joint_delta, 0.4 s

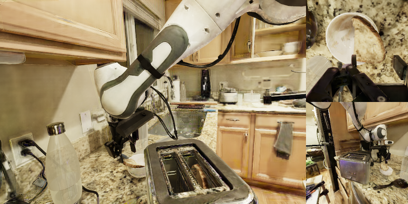R joints 6 37 -3 -90 -13 129 18, 706 -1 101, 3 -20 -98, 13 97 -20, 62. Camera 323 397 402, 52 -83 -18, -85 -52 -6

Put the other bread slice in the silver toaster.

R496542498535504479479500
